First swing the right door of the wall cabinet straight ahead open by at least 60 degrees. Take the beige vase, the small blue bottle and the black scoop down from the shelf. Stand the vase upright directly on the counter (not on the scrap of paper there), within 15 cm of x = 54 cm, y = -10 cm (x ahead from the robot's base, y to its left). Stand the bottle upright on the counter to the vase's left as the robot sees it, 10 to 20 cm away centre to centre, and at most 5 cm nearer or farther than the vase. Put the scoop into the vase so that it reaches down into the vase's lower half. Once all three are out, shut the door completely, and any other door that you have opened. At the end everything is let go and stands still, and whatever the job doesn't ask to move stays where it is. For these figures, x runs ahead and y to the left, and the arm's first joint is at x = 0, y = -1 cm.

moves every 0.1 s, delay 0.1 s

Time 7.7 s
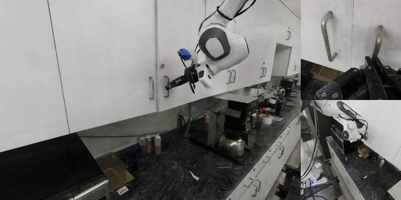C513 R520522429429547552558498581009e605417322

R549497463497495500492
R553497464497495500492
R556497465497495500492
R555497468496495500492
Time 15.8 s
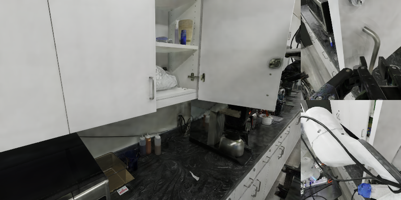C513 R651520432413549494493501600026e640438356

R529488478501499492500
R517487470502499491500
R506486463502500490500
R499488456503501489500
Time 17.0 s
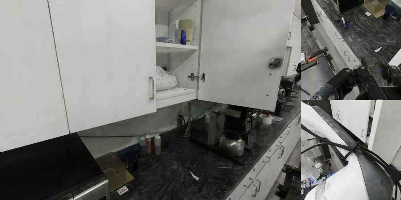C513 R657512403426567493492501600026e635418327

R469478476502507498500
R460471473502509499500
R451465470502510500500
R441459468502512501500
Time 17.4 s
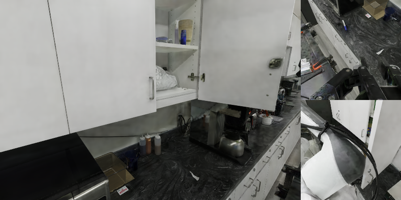C513 R649506395427568496496502600026e634414308

R434453467502514501500
R431451475503517502530
R430451483503519503530
R438460499504520504527
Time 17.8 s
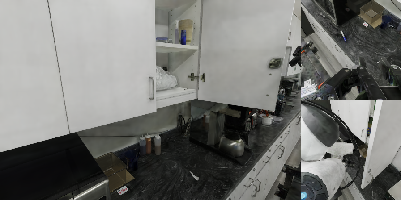C513 R631494388425566502505502600034e634414284

R447468513503520505517
R455475523502520506508
R470484521501516505500
R473485526501516505500
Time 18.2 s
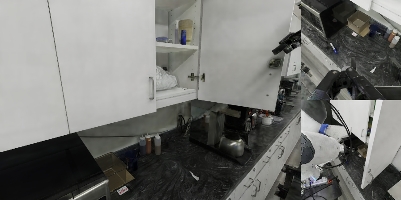C513 R616485391425564516519499598057e631419268

R473484531501517506500
R469482536501519507500
R473484529501515506500
R471483527501516505500
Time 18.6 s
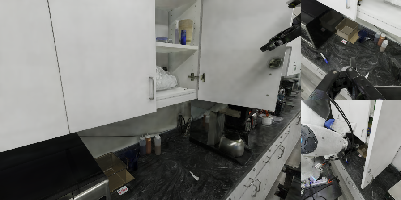C513 R609482399425560526532498595057e630419267

R470481528501518506500
R466478531502520506500
R473482522501516505500
R472481520501517505500
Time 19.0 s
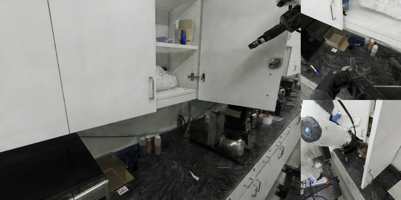C513 R600478408427557538544497590057e628419267

R471479522501519506500
R467478523502521506500
R463477523502522506500
R462477522502523506500
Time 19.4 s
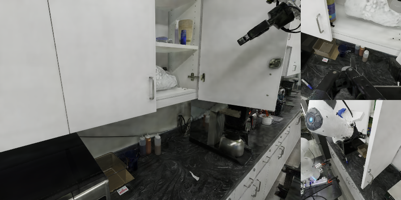C513 R592473415432555550557496582057e627419266

R466478520502522506500
R467478520502522506500
R468478522502523506500
R469478522502521506500
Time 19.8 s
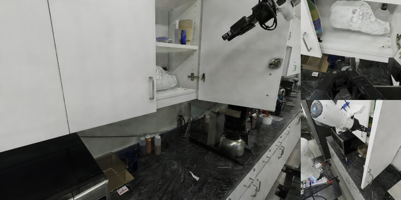C513 R581467421442551564572495569057e624419266

R467477526502521506500
R466477530501522507500
R467478532501521507500
R468478537502521507500
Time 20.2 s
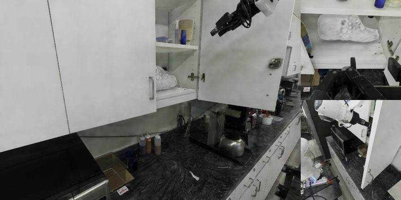C513 R571462426454548575583494555057e619418268

R471478542502522507500
R472477544502522507500
R475478549503521507500
R478477551504519507500
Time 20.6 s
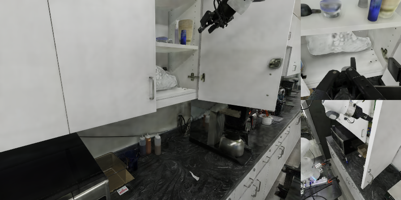C513 R561457435468545583592495538057e608417276

R481477553504518507500
R486479542504514507500
R490481542504511506500
R492483539504509506500e460513526
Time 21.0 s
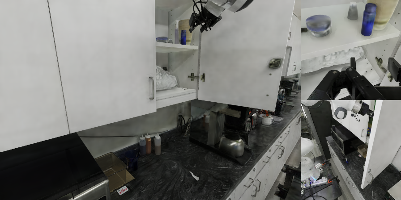C513 R556454448480542588597496524057e592419284

R493484538504508506500e461515526
R493485535503507505500
R493487528503505503500
R493489522502504503500
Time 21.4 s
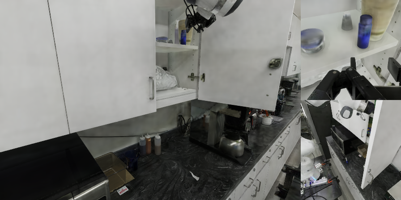C513 R555452458485540590598497518057e584421292

R493492518502503504500e475514511
R494493515501503504500e476514509
R495493514501503503500
R495493513502502502500
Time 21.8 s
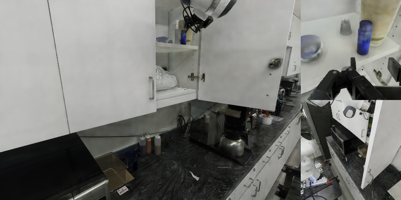C513 R555451463486539591599498516057e580423296

R495494513502502502500
R495495513502502503500e481512508
R496494511502502503500e482512506
R497493508502502502500
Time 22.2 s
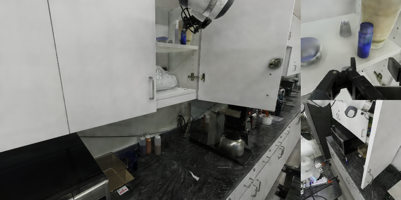C513 R554451465486539591599498516057e577425298

R496493506
R496494504
R496494504
R497495504
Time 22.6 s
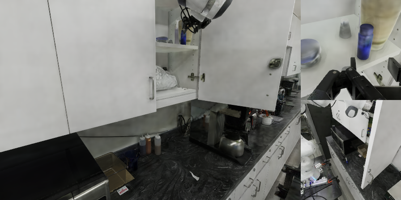C513 R554451466487539591599498515057e575426298

R498495504
R499497503
R500498501
hold
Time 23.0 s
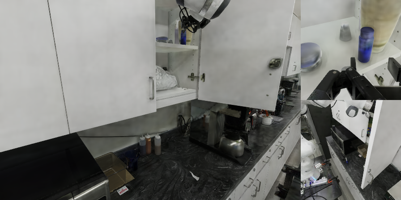C513 R553450467487538592599499514057e573427299

hold
hold
hold
R499504509
R497509518499501501500
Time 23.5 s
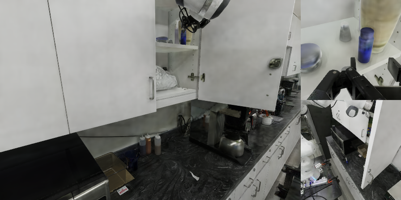C513 R553450467487537592599499514057e572428300

R495514529499502501500e486512528
R494516536500503501500
R494512537
R493508535
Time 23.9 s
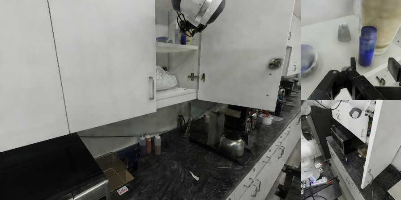C513 R552454474488539592599500513057e570430306

R493503531e480523527
R492498528e481522523
R493495522
R493494517
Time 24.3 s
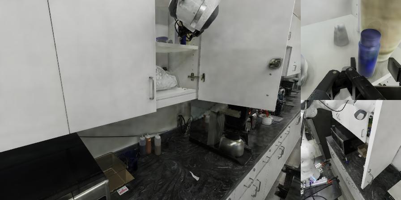C513 R552458483489539591599501511057e566435314

R494494511
R494493508
R495492505
R496492503e493508501
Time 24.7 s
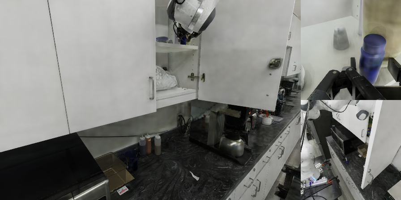C513 R551458486490539592599499511057e564438317

R497492501e493507499
R498492499
R499491499502501500460
R500491498502501499460
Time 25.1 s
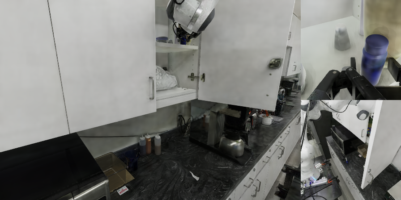C513 R551459487489539591599501512055e563439318

R500490498502501500460
R499490498502501500460
R499490498501501500467
R499490498501500500467
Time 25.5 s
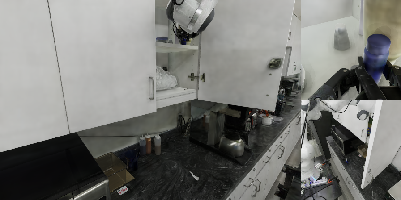C513 R551459487490539592599500511033e562440318

R499491498501501501468
R499493498
R499497498
hold
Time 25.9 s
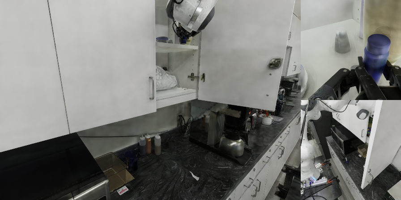C513 R550456487490538592599500511033e562440317

hold
R502496496
R503491493
R503487490
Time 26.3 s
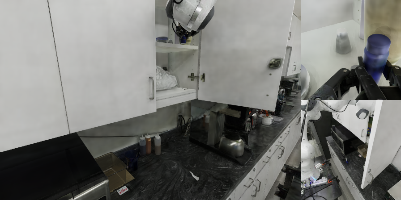C513 R550455486490537592599501511033e562440316

R503486488
R504493490
R505500493
R505505496
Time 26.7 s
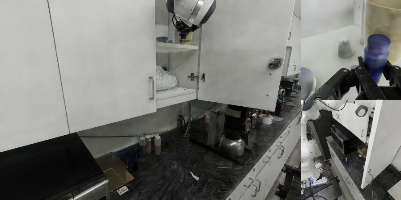C513 R549450484490537592599501511033e562440314

R506507497
R505506498
R505506498
R504505498
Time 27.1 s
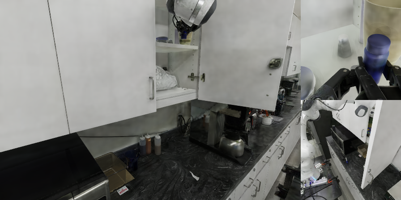C513 R550450484490537592599500511033e562440313

R502503498
hold
hold
hold
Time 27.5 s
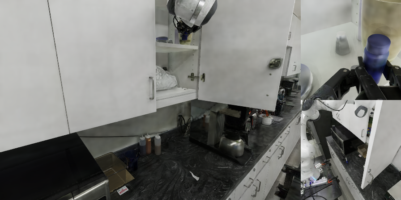C513 R551451483491538592599500510033e562439313

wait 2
R501499492500495500490
R501499483500490500490
R502498469501483500490
R502498457500477501490
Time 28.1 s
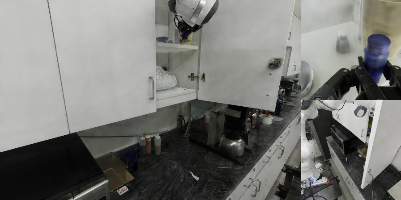C513 R551451481488538592599499513033e565436311

R501500464499480502490
R501506461498477502490
R501510459498475502490
R500510467499480501490
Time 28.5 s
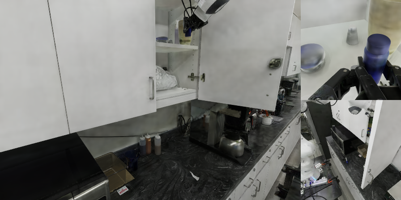C513 R553449470471538588595499531033e582422305

R495522468499480501490
R492529469500479500490
R493527468502481500490
R494526468504482499490
